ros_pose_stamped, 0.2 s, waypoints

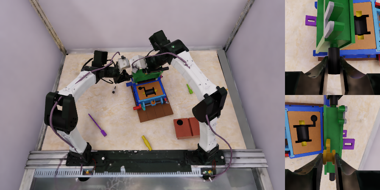R 384 -27 248, 20 57 -80, 89 24 39, 19. L 402 83 163, 26 -84 -48, -96 -25 -10, 19. Camera -159 -17 945, 49 3 -87, 0 -100 -3
right_pose: {position: {x: 0.3843, y: -0.0274, z: 0.2482}, orientation: {x: -0.535, y: -0.782, z: -0.307, w: 0.082}}
right_gripper: {position: 0.0192}
left_pose: {position: {x: 0.4024, y: 0.0832, z: 0.1633}, orientation: {x: 0.663, y: -0.547, z: 0.429, w: 0.279}}
left_gripper: {position: 0.0186}

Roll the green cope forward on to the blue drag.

right_pose: {position: {x: 0.3835, y: -0.0285, z: 0.2504}, orientation: {x: -0.536, y: -0.782, z: -0.308, w: 0.080}}
right_gripper: {position: 0.0000}
left_pose: {position: {x: 0.4027, y: 0.0834, z: 0.1632}, orientation: {x: 0.663, y: -0.547, z: 0.429, w: 0.279}}
left_gripper: {position: 0.0181}
